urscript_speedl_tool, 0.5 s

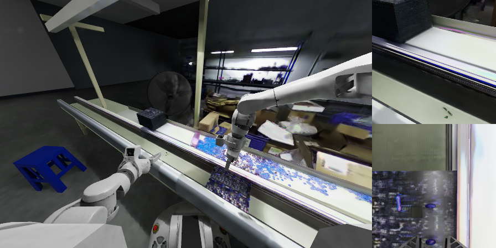R 251 544 409, 0 100 -1, 55 0 83, 22. L -212 453 428, 0 46 89, 100 0 0, 119. Base. Camera 709, 0 51 86, 100 0 0

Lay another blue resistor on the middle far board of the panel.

speedl(in_tool([-0.096, 0.113, -0.001, -0.01, 0.00, 0.22]), a=5) # right
rq_move(205) # right
speedl(in_tool([0.000, 0.000, 0.000, 0.00, 0.00, 0.00]), a=5) # left
rq_move(3) # left
set_base([0.000, 0.000, 0.000])
